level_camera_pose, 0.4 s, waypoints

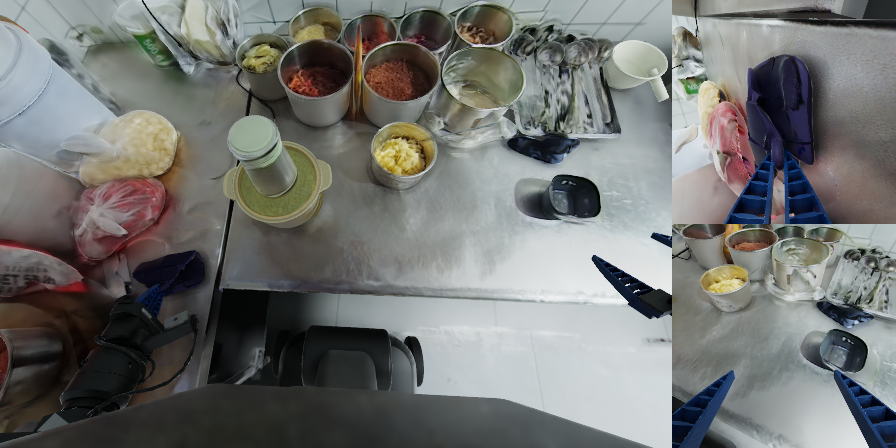R 437 402 76, -26 61 75, 94 -1 33, 101. L -430 574 30, -11 58 81, 9 82 -57, 9. Camera 613, -4 95 30, 100 4 0
R609601269474561575594499533101 L392643258489558581509582443009

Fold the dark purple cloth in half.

L393643256488559580509581442022
